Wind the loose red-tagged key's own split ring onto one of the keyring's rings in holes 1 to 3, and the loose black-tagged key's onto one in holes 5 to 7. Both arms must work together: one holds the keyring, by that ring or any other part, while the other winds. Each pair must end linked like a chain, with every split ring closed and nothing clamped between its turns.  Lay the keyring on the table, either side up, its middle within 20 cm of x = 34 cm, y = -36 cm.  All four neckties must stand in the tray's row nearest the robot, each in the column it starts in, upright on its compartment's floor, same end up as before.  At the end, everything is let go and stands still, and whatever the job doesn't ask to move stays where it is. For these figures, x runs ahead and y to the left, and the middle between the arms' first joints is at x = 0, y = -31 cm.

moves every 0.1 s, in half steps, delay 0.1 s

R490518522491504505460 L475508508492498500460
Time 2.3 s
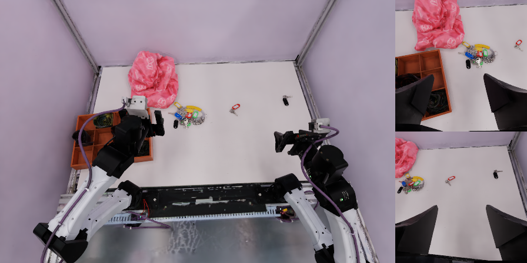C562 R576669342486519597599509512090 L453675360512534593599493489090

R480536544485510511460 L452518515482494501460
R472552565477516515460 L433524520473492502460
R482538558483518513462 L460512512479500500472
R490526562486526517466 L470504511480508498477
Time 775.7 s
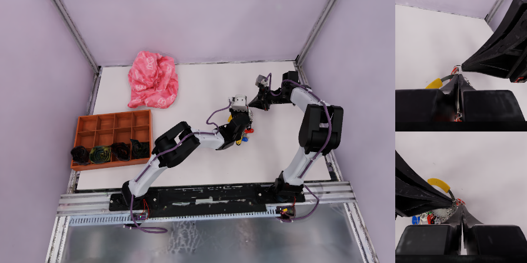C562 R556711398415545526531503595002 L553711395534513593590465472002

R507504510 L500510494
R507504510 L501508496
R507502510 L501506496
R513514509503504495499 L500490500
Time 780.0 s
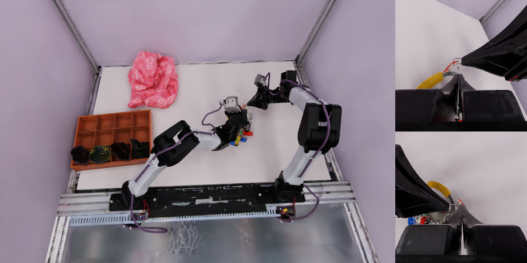C562 R554712400414544526530503595002 L552714395537514592580445476002

hold
R500502500
R499504498
R499506496
R498508494
R498504494
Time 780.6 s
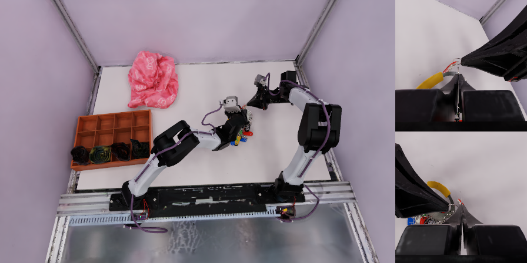C562 R554713400414544526530503595002 L552714395537514592580445476002

hold
hold
hold
hold
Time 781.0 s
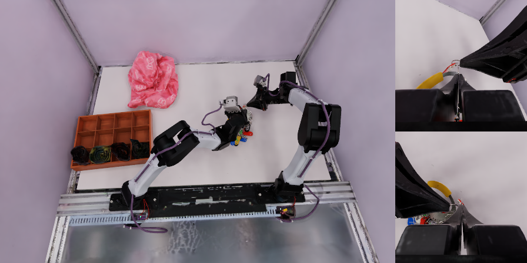C562 R554713400414544526530503595002 L552714395537514592580445476002

hold
R499498498
R499496498
R499496496
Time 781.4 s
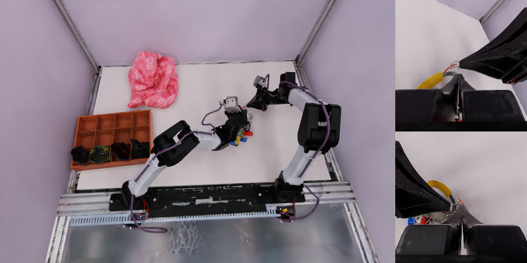C562 R554714399414544526530503595002 L552714395537514592580445476002

R499494498
R499494498
R499494498
R499494498
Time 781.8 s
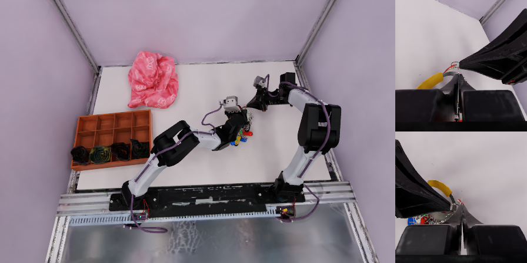C562 R554713399414545526530502595002 L552714395537514592580445476002

R499494498
R499496498
hold
hold
hold
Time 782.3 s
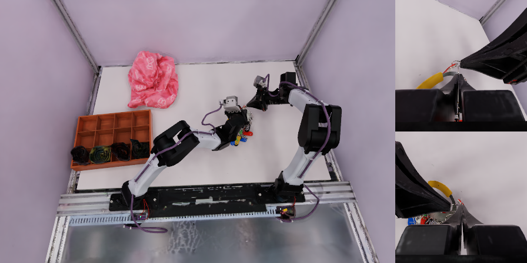C562 R554713399414544527530502595002 L552714395537514592580445476002

hold
hold
R499504498
R499504498
R499506498
R499506498
R499504498
R499504498
R499504498
R499504498
R499504498
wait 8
R499504498
R499504498
R499506498
